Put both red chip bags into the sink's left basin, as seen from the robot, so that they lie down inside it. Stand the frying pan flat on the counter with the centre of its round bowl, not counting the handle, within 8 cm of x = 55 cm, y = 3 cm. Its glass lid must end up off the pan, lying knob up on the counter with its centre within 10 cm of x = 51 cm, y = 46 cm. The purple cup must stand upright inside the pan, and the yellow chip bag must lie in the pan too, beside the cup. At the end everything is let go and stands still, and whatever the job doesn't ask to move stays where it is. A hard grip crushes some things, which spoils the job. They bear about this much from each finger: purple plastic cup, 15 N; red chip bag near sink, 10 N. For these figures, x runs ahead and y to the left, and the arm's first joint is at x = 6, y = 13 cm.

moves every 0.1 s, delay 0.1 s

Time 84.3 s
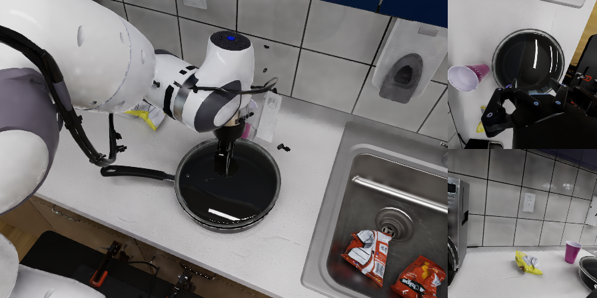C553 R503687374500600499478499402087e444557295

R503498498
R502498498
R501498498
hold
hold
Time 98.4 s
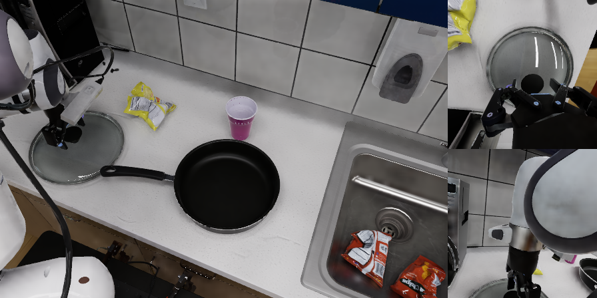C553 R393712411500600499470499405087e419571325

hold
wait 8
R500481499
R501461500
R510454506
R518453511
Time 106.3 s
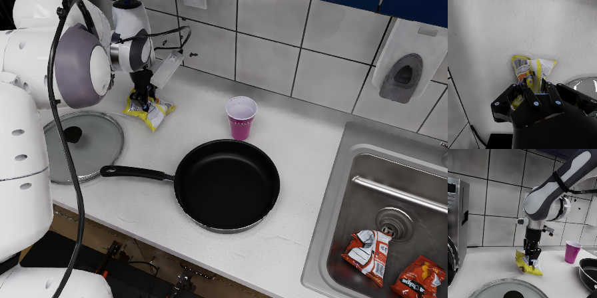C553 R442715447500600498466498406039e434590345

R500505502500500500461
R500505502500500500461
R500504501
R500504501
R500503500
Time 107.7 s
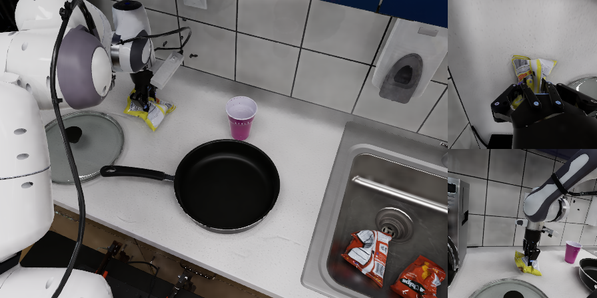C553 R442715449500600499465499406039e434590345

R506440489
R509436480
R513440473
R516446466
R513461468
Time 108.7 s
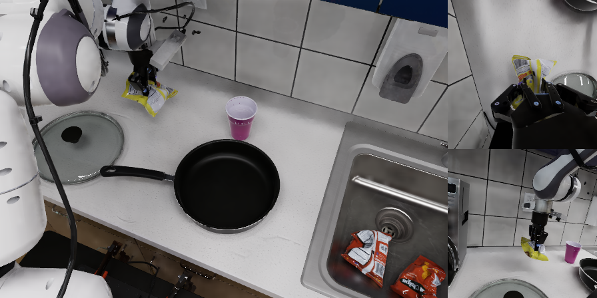C553 R446696445500600500464500407039e435580336

R501487490
R500491495
R500497498
hold
R500504502
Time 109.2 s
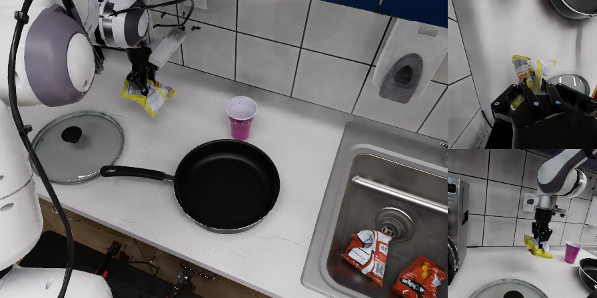C553 R446692441501600499465499406039e434576333

R500504504
R500503505
R500502505
R500502505
R501502505
R501502505
R500502505
R500501505
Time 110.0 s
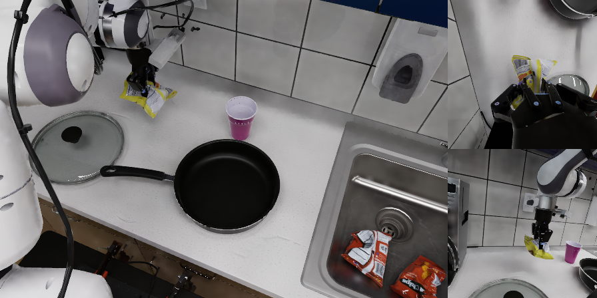C553 R446693441501600498465499406039e434577333

R500500504
R500500502
hold
hold
hold
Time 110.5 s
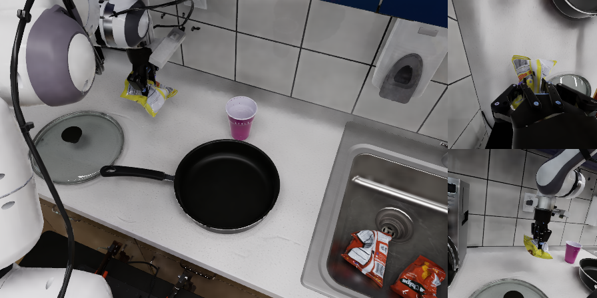C553 R446693442501600499465499406039e434577334

hold
R509500488
R518500477
R525500466
R529497457
R529494452
R528492450
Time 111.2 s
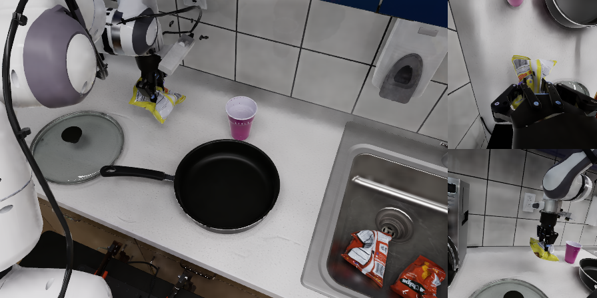C553 R454695436502600499465499406039e436575331

R526491450
R525492450
R524492450
R524493450
R524493450
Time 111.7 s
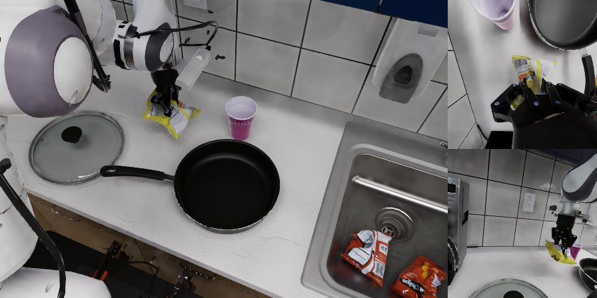C553 R467694420502600498465499406039e439568322

R524493451
R524493452
R524493452
R524493453
R525493453
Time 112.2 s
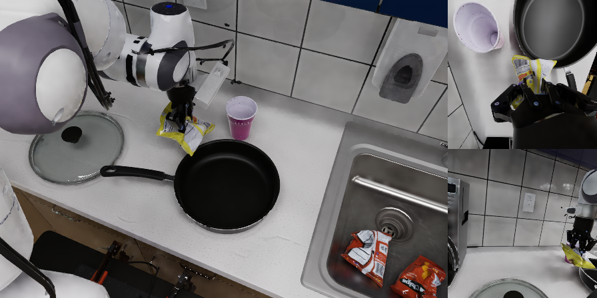C553 R476694407502600498465499406039e441564315

R525493453
R524493454501501501490
R524495454
R524496455501502501490
R521507460
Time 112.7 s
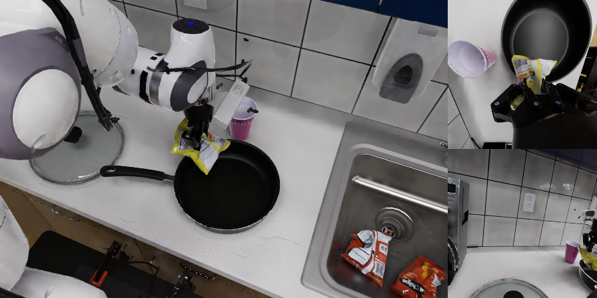C553 R488694391501600498463498407039e443561308

R518516464501502501490
R511527473
R506531481
R502529489
R501527493
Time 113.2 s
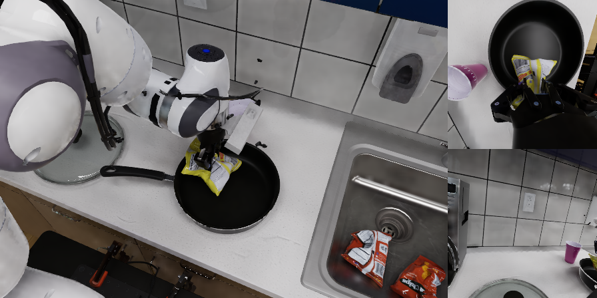C553 R494703381501600498462498408039e445561307

R500523495
R500520496
R500516497
R499511498
R498509499
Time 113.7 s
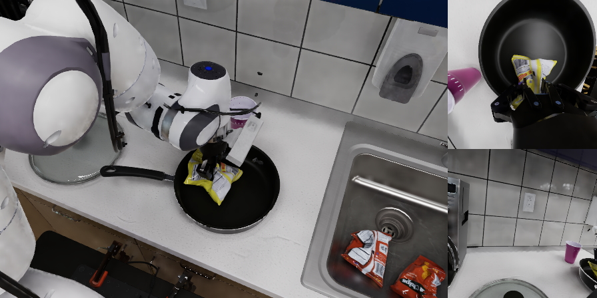C553 R495711380501600497462498408039e447564313

R497508499
R497508500
R497509499
R498509499
R498506499502500501536
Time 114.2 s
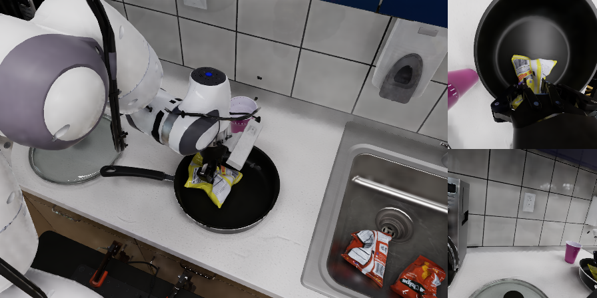C553 R494714380501600497462498408039e447565315

R498503500502500501537
R497501500502500502536
R497500499501501502528
R497499499501501502519
R497499499501501502509
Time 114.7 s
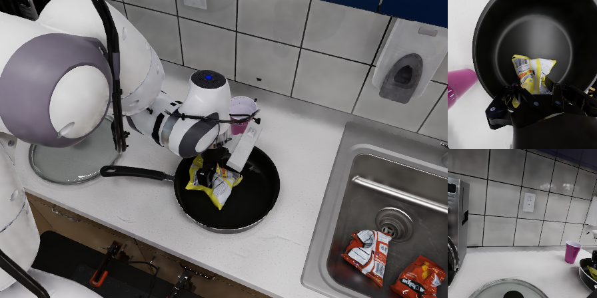C553 R495715380502600498462499407071e448566316

R497499499
R498499498
R498499498
R498499498
R498498499
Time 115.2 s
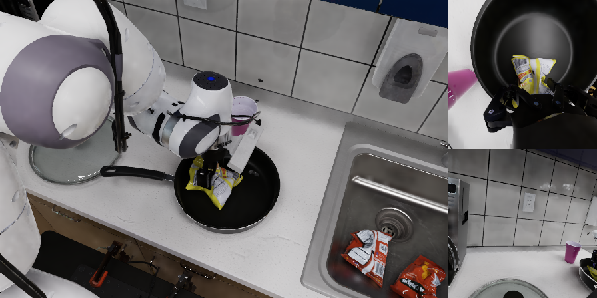C553 R494715380500600499462499408076e448566315

R499498499
R499498499
R499498499
R499498499
hold
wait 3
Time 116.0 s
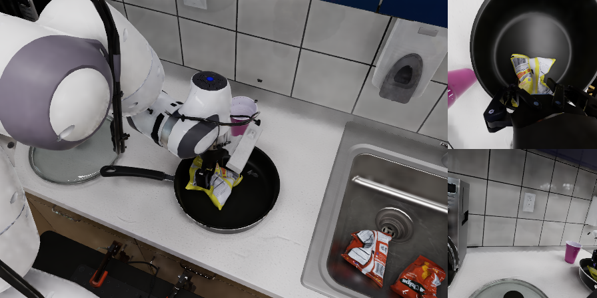C553 R494714380500600499462499408076e448565314

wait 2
R501480501500500500506
R501459501500500500506
R505447503500500501510
R510441503500500502505
R519451508502501508500
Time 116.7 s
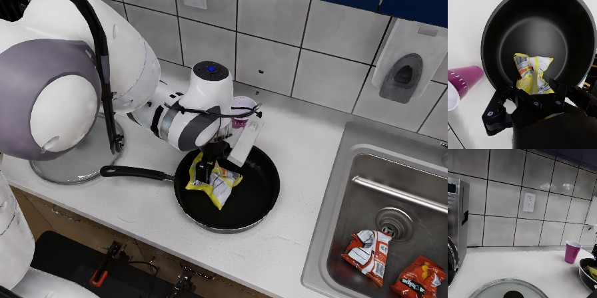C553 R495703381499600501462501408087e447562309

R527465513503500514500
R536481518505500518500
R543492523505499520500
R546500527505499521500
R547505531505498521500
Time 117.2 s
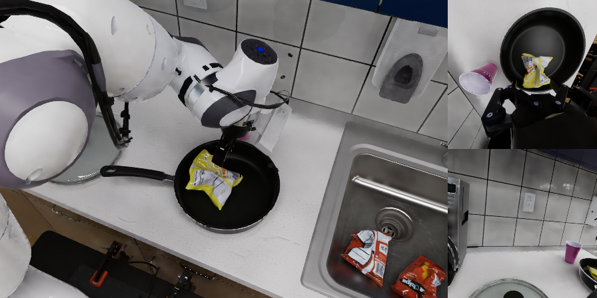C553 R503691385481598510461502408087e450561305

R546507533505498521500
R546508535506498521500
R545509536506498522500
R544511537507498523500
R541516540507498525500
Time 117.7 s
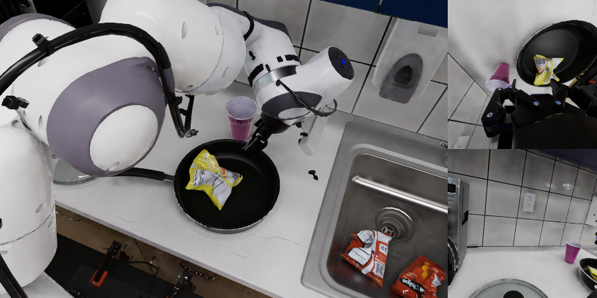C553 R519689393457588520460502408087e465572315

R538522542508498526500
R531531544508499526500
R525537542508500524500
R516535533505500518500
R510533528503500515500
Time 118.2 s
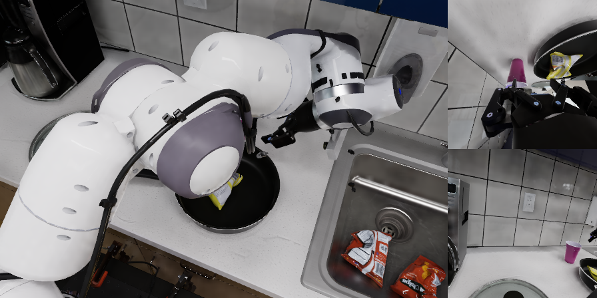C553 R531694406433567533458503409087e486595322

R505528524502500513500
R502524521501501512500
R501522517500501511500
R500521513499501510500
R499519510499500509500
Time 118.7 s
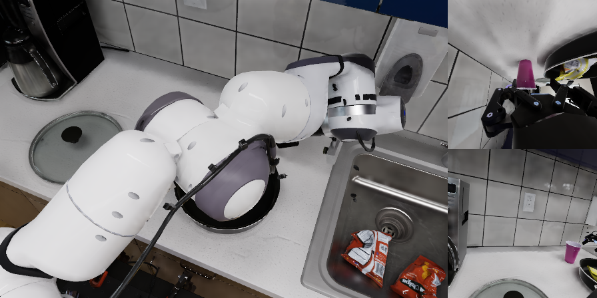C553 R532700413427557537457504410087e493611324

R499519508498500508500
R498518507498500507500
R497519507498501507500
R496518506498501507500
R496516503497500506500
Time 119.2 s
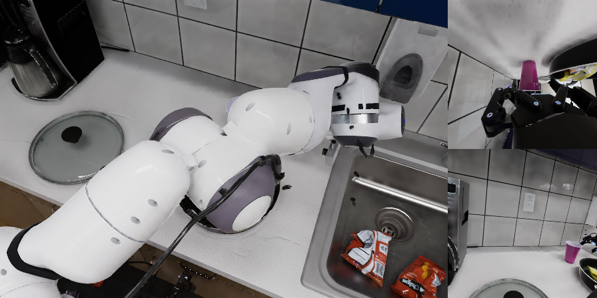C553 R533702417424552540456504410087e496620324

R496514501497500505500
R496513499496500505500
R495511498496500504500
R495511498496499504500
R494511497496499504500
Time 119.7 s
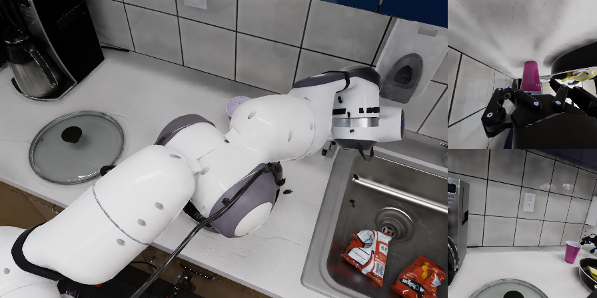C553 R533703418424550540455504411087e497624324

R495511498497499503500
R497510498498500502500
R499505499
hold
R501497499
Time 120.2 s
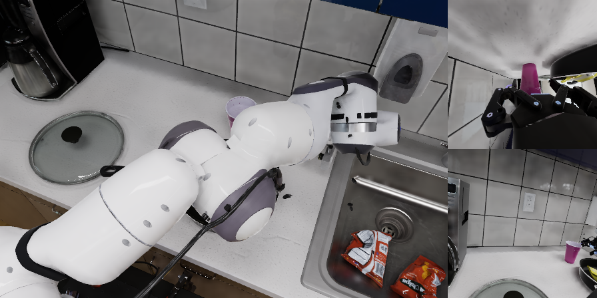C553 R532707417422548539455500410087e497628325

R500497499
R500498499
hold
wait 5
R489499502
R479500506
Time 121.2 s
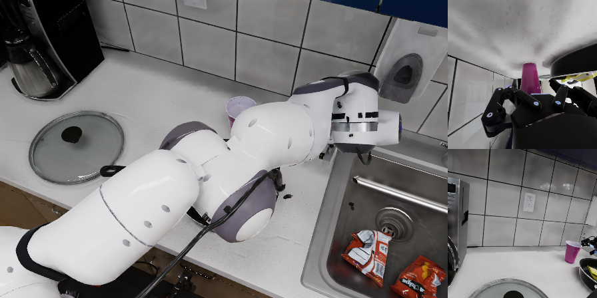C553 R532706417422548539455500411087e497627325

R469500511
R462502515
R470502512
R473502510
R477501509
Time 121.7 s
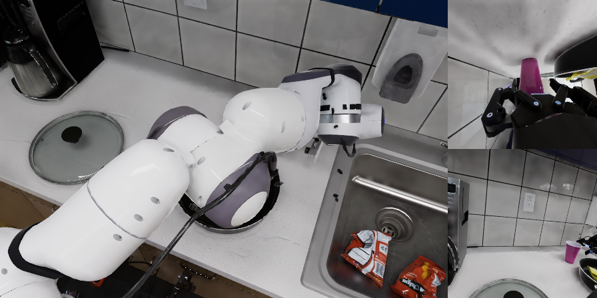C553 R522706422420548537457498410087e494621327

R481501508502502498500
R483501508502502498500
R485502508502502498500
R488502508502502498500
R490502508503502498500
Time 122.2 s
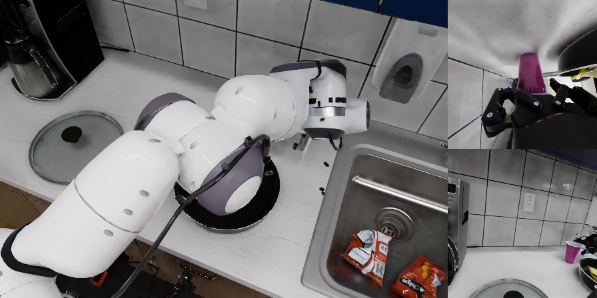C553 R514706424420548536457497410087e491615329

R495502507503502498500
R496502507503502498500
R496502507503502498500
R495502508503502498500
R495502508503502497500
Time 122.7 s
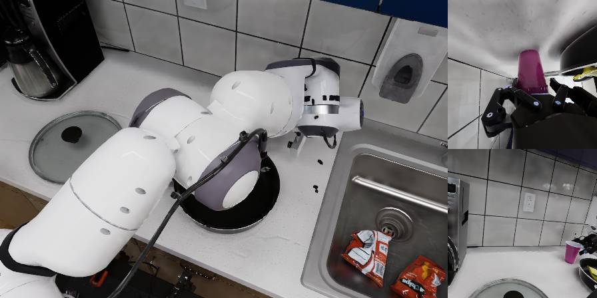C553 R511706425420548536457497410087e490613330

R497502507503502497500
R499502506503502497500
R501502505502502498494
R503502504502502498494
R503502504502502498500
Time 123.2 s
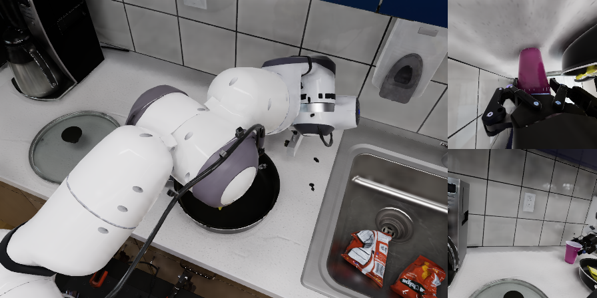C553 R509706426420548536458497409081e489612330

R503502504502502498500
R503502503502502498500
R502502502
hold
hold
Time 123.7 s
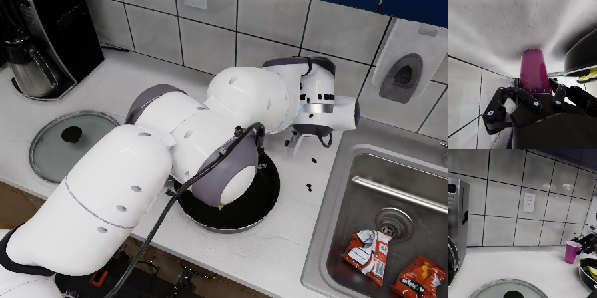C553 R510706427422549538456499410081e489612330

hold
hold
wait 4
R500494500
R500488500
R500482500
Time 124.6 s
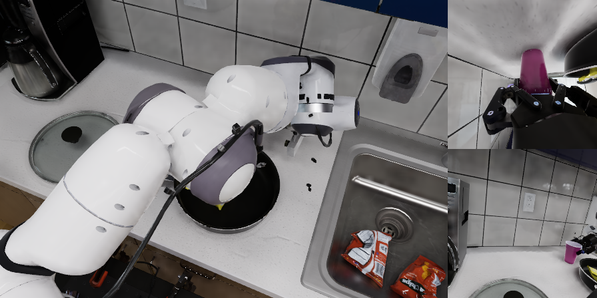C553 R510706427422549539456500410081e488610330

R499478499
R498471498
R498465498
R498459496
R498454494498500503500
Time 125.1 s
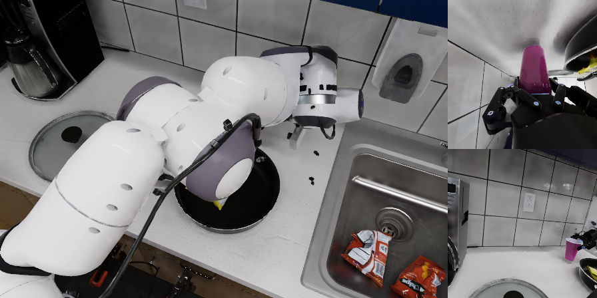C553 R511697428423550539456503410081e487605329

R502450490498500503500
R505447486497500503500
R504460487497500503500
R502475488497500503500
R499490491497500503500
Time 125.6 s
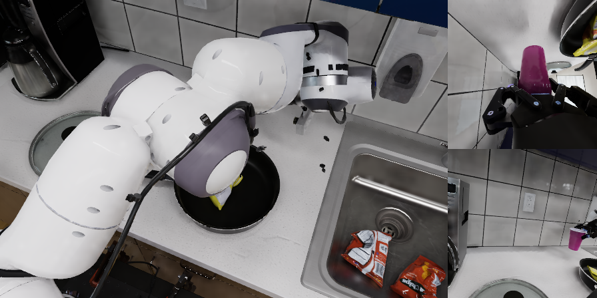C553 R513680427423550540456503410081e485598326

R497498493497500503500
R497500494497500503500
R499499495497500502500
R500498496
R501497497
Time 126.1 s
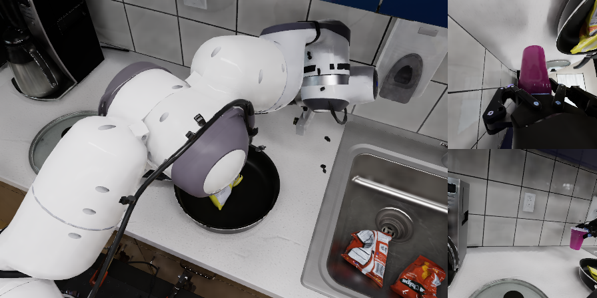C553 R512681425422549539455501411081e485597325

R501498498
hold
hold
hold
hold
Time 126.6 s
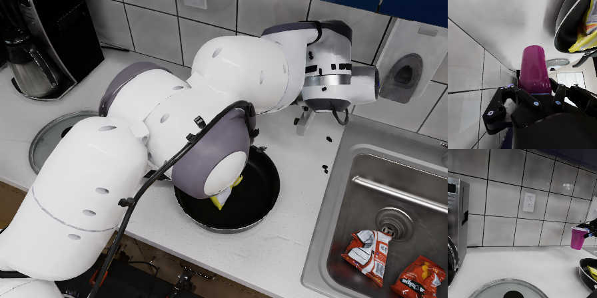C553 R512680424422549539455499411081e485596325

hold
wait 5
R502501489
R503502477500501500500
R505501464501503501500
R504500454501503501500
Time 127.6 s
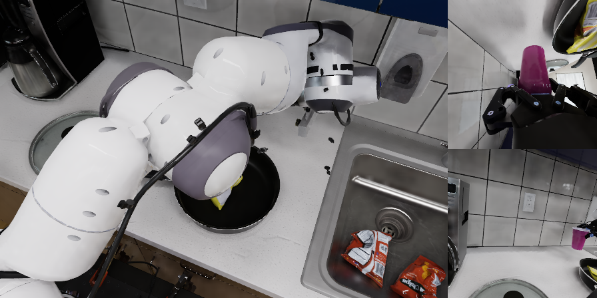C553 R514680422422550539455499411081e485596324

R503499448502503500500
R500497446502503499500
R498496445502503499500
R497496446502503499500
R497497446502503498500
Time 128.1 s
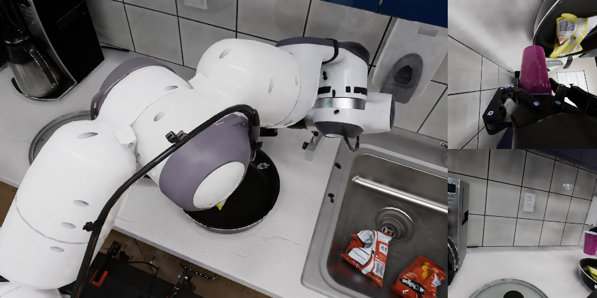C553 R517681406423549542451497413081e485589317

R497497447502503498500
R498497448502503498500
R498497448503503498500
R499497449503504498500
R499497449503504499500
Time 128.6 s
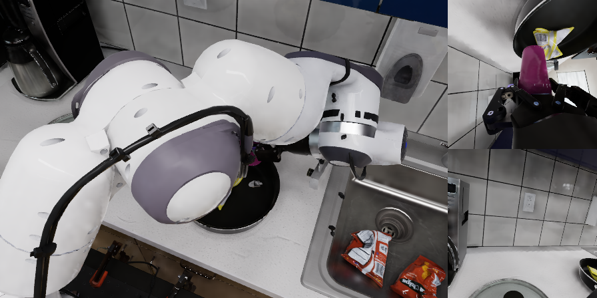C553 R518681388425549545447497415081e483581310

R499501451503504499500
R498505453503503499500
R496518465503502498500
R494529476502501498500
R493536488
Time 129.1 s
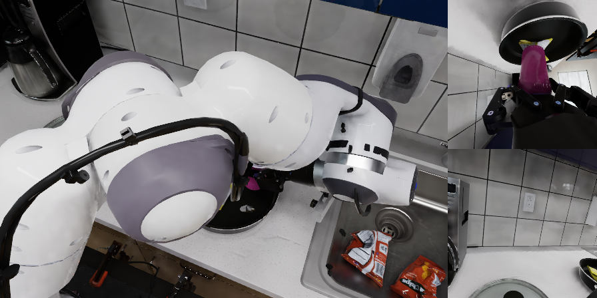C553 R519685372427548548444497417081e482578304

R495539495502500498500
R498534498502500498500
R500530501502500497500e511511501
R502525502503500497500e510509499
R503517502503500497500
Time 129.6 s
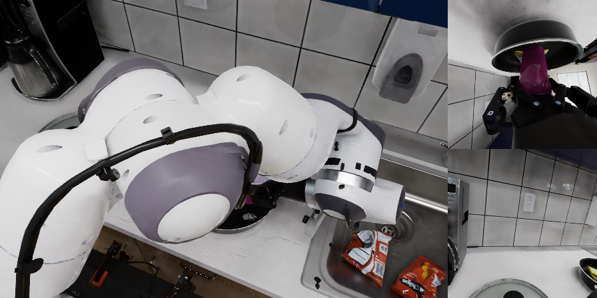C553 R516696369427548548444497417081e485581305

R504515500503500497500
R505514500502500497500
R505515500502500497500
R504512501502500497500
R505513501502500497500e508505495
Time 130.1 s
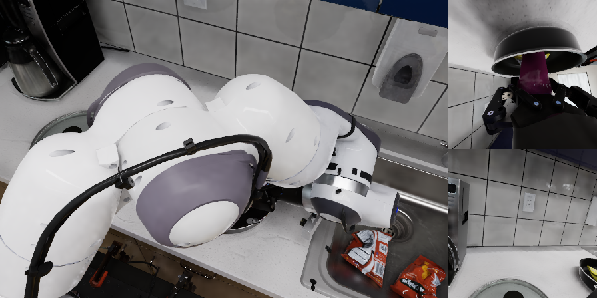C553 R516700369427548548444497417081e487583305

R505513501502500497500e509506494
R506514500502500498500
R506512499
R506510500
R506508501502501498500
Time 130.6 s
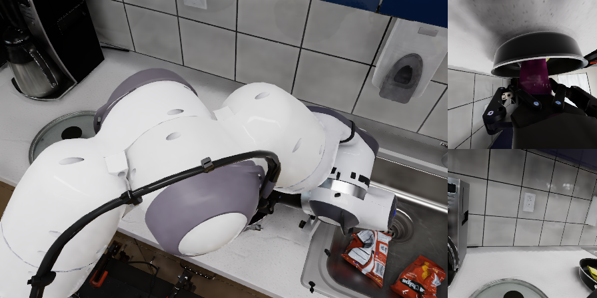C553 R516702369427548548444497417081e489584304

R505507501502500497506
R504505501502500498506
R503503501
R502502501
hold
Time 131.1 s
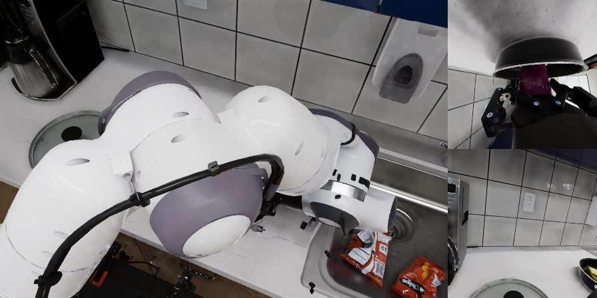C553 R517704369428549548444499417087e489585304

hold
hold
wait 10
R507499495
R514499490
R522498484
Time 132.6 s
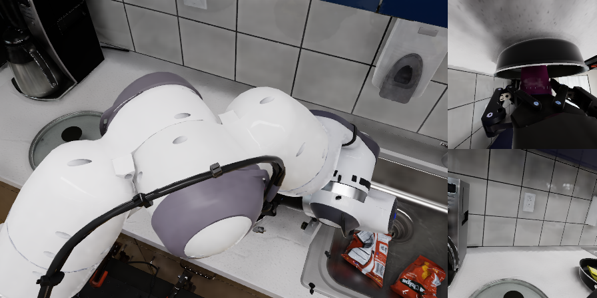C553 R518704369428549549444500417087e490585303

R528497479
R530492476
R530488474499497501500e513509485
R527479475499497501500e509504484
R524470478498497501500
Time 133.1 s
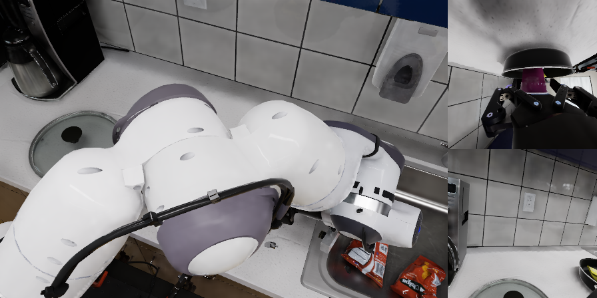C553 R529702363430549552441502419087e493587300

R523459480497497502500
R521450480497497502500
R516453483496497502500
R512459483496497501500
R505474487495498501500
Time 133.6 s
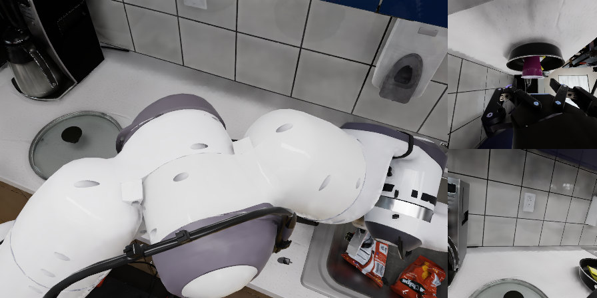C553 R538688358430548552442504419087e494586295

R499486490495498502500
R495494492495498502500
R494497492496497502500
R494497492496497502500
R494497492496498502500
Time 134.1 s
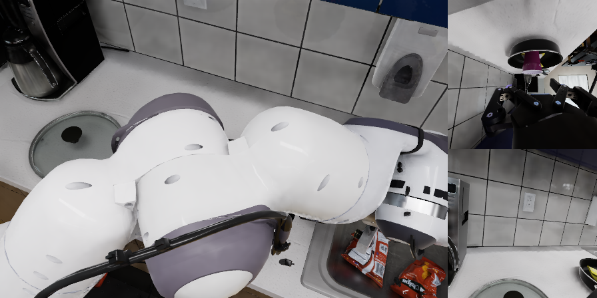C553 R540684356430548552442503418087e493584294

R496497494496498501500
R498498496
R499498498
R499498499
hold
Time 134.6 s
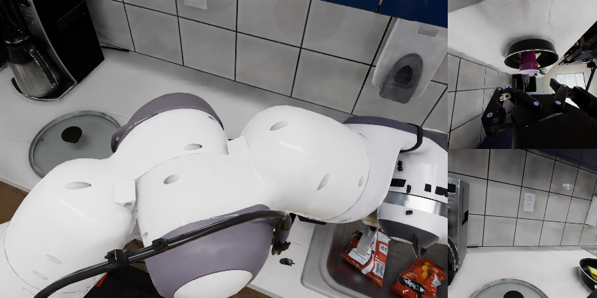C553 R539683354428549549444500417087e493584294

hold
hold
hold
hold
hold
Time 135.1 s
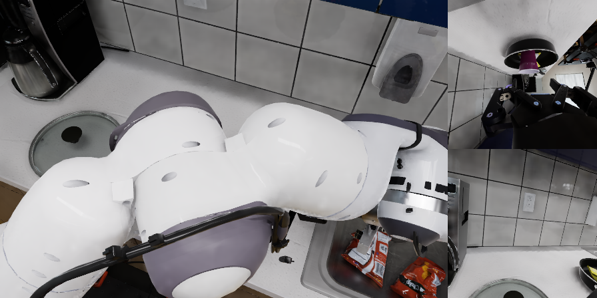C553 R539683355428549548444500417087e492584294

hold
hold
hold
hold
hold
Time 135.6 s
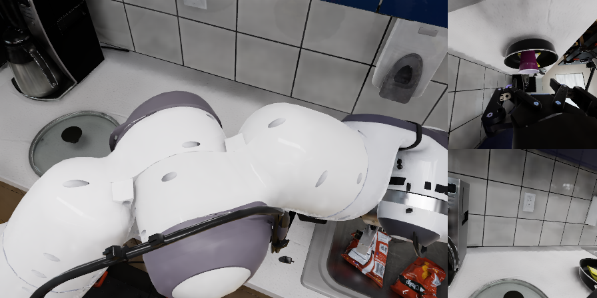C553 R539683354428549548444499417087e492584294

hold
hold
hold
hold
hold
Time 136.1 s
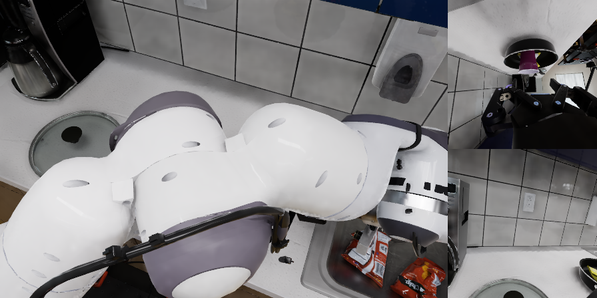C553 R539683354428549548444499417087e492584294

done
